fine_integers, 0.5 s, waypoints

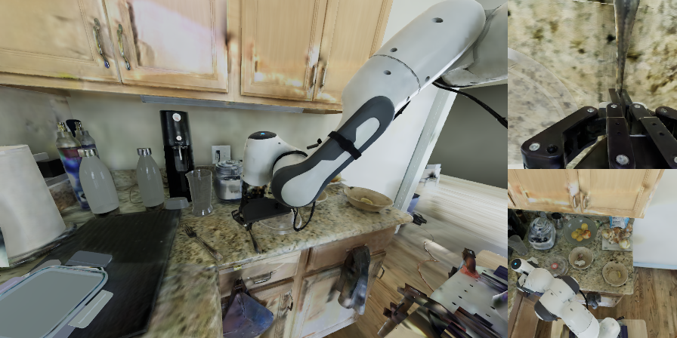R 481 495 28, 21 0 -98, 1 100 0, 6. Camera 83 654 392, 87 -38 -31, -38 -92 4
48114,49470,2784,128,29303,44,628

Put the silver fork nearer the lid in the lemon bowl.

47473,38337,10685,-1421,29953,-202,0
